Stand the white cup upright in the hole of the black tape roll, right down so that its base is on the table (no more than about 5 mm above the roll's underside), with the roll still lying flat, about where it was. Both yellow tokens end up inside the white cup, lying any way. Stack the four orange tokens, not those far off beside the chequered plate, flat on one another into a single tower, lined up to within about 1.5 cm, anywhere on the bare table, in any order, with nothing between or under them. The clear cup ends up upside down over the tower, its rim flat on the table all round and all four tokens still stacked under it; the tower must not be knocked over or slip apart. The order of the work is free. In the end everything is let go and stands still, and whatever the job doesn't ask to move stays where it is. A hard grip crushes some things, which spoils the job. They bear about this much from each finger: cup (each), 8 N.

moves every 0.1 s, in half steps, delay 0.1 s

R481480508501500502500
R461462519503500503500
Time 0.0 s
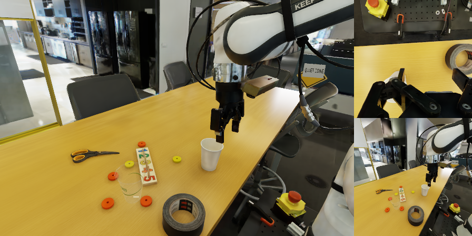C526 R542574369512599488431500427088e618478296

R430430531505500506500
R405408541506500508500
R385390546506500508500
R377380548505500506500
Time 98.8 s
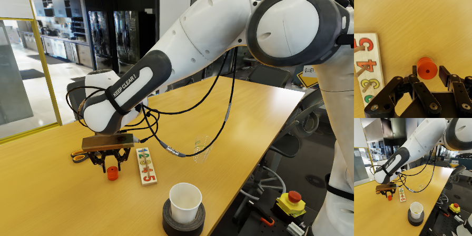C526 R447618380500600499404500473046e545497337

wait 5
R503470500
R503444500
R528420513510506502500
R556406525517514505500
R601428542531524506500
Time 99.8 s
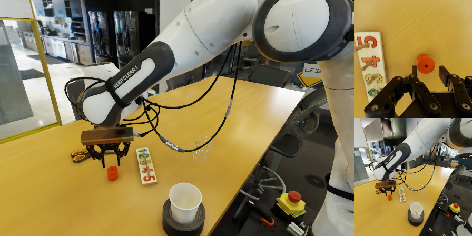C526 R448609382499600501403499474046e549493335

R641454551541532506500
R661478553547536508500
R667492548549536510500
R668496542549536510500
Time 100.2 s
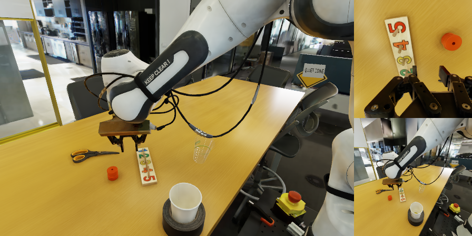C526 R465602392501598521401504489046e559485331

R662494539547536511500
R658492537546534509500
R653490537545534508500
R648490537545532505500
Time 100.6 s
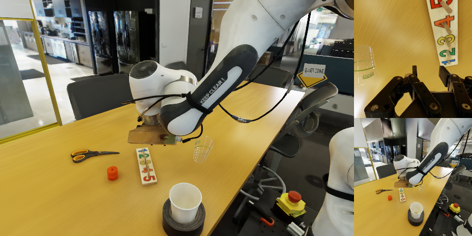C526 R493601404509588547401504511046e573478328

R649490539545534502500
R649488542546534496500
R649488545547532495500
R633500542539528494500
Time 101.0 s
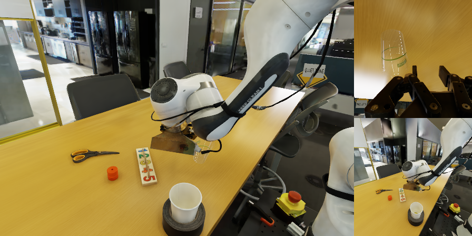C526 R516599413523573564405504530046e580476327

R621512539533526496500
R580532523518516501500
R546548512507508505500
R515544503
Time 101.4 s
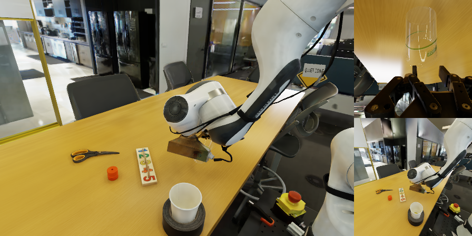C526 R531600417533564569409502541046e581476327

R500536500
R489528499499496506500
R486524498499494506500
R486522498499494506500
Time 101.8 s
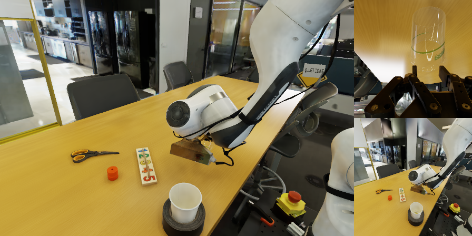C526 R534603418535563569410502544046e580476328

R486520498498494507500
R490520498498496504500
R493514498
R497508497
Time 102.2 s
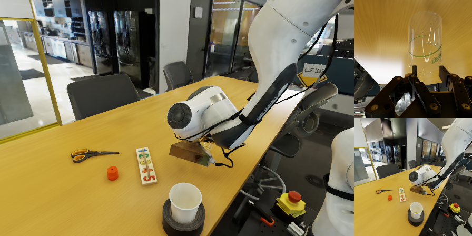C526 R532605418532564570409500542046e579476329

R497502497
hold
hold
hold
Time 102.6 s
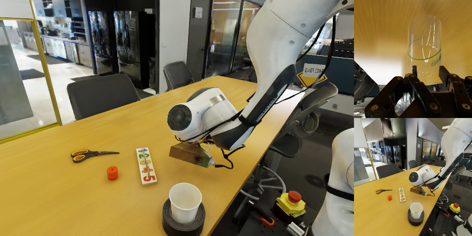C526 R532606418532564570409500541046e578477329

hold
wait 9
R502490499500488500522
R504486499500478500522
R507494497498474501519
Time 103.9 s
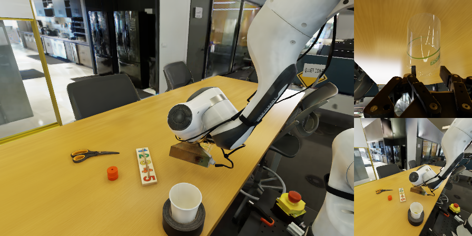C526 R531605418529563572407500538059e580476329

R512506493496478501509
R512510490496486501500
R509510492496492501500
R505506493
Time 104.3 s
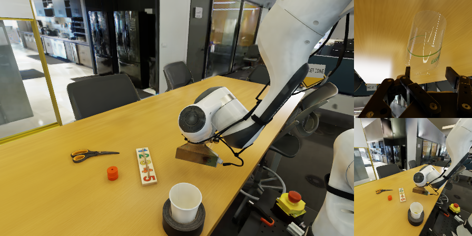C526 R532605418523564573404500529069e583475328

R502506496
R503504497
R503504497
R503504497
